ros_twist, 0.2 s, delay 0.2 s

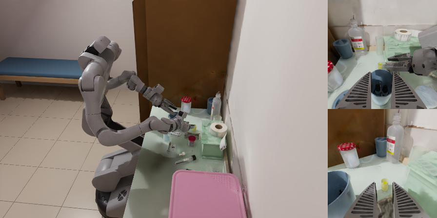R 537 42 78, 46 73 -51, 84 -54 -1, 43. L 417 86 156, 82 -9 -56, -10 -99 0, 55. Camera 490 -1305 1122, -8 82 -56, 99 10 0

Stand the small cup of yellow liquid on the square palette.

right_twist: {linear: {x: 0.004, y: 0.007, z: -0.028}, angular: {x: 0.00, y: 0.02, z: -0.01}}
right_gripper: {position: 0.044}
left_twist: {linear: {x: -0.030, y: 0.004, z: 0.020}, angular: {x: -0.01, y: -0.03, z: -0.05}}
left_gripper: {position: 0.101}
